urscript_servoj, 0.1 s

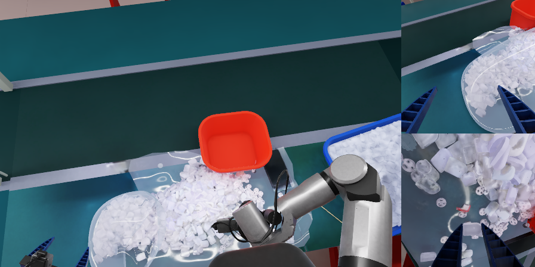R joints -79 -48 100 -130 132 -80 112, 260 -141 45, 23 -9 -97, 97 -1 23, 30. L joints 31 23 57 -125 -87 -78 -35, 246 407 203, 76 -33 -56, -41 -91 -3, 102. Camera 120 49 1102, 42 -7 -91, -17 -99 0
servoj([-1.3792, -0.8329, 1.7446, -2.2680, 2.3094, -1.3879, 1.9624]) # right
rq_move(180) # right
servoj([0.5325, 0.4089, 0.9880, -2.1768, -1.5106, -1.3661, -0.6026]) # left
rq_move(0) # left

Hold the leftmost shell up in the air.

servoj([-1.4159, -0.7962, 1.6386, -2.0953, 2.1003, -1.3686, 1.9941]) # right
rq_move(195) # right
